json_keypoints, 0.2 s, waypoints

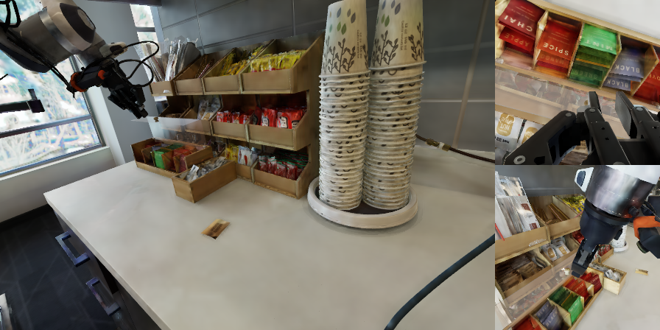R 564 294 226, 41 0 -91, -30 94 -13, 24. Camera 208 -504 329, 66 65 -38, 66 -75 -12
{"arm": {"points": [515.5, 293.9, 336.1, 570.8, 273.1, 229.4, 557.6, 314.6, 223.4]}}

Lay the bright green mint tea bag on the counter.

{"arm": {"points": [484.2, 284.8, 311.3, 553.6, 268.2, 212.2, 528.7, 302.6, 199.0]}}
